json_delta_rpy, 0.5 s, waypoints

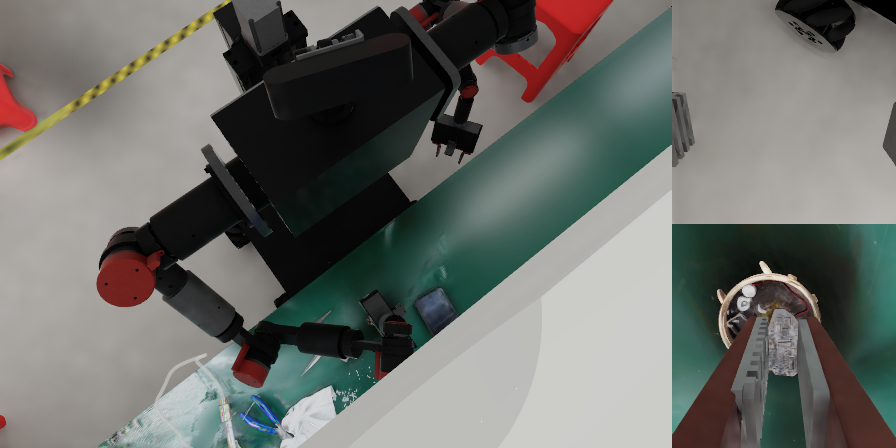R 373 -92 34, 0 0 -100, 100 -2 0, 11. L 106 442 -321, 30 -17 -94, -84 -52 -17, 70. Base. Head -18 52. Camera 274 -152 1104, -14 10 -98, 58 81 0

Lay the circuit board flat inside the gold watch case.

{"right": {"position": {"x": -3.9, "y": 2.1, "z": -5.6}, "rotation": {"roll": 0.0, "pitch": 0.0, "yaw": 1.4}, "grip": 0.00}, "head": {"pan": 0.0, "tilt": -0.1}}
